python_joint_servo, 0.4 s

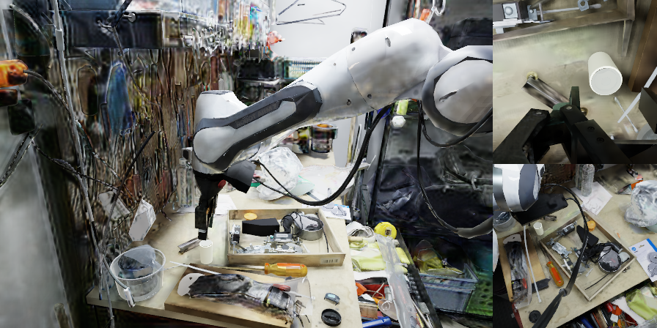R joints -6 35 9 -85 -3 126 -29, 734 21 90, 8 5 -100, -50 86 0, 56. Camera 217 524 527, 58 -74 -34, -79 -62 1
arm.servo_j([-0.112, 0.606, 0.162, -1.476, -0.060, 2.193, -0.498])
arm.gripper.move(0.056)

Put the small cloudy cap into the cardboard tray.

arm.servo_j([-0.112, 0.614, 0.162, -1.471, -0.057, 2.193, -0.505])
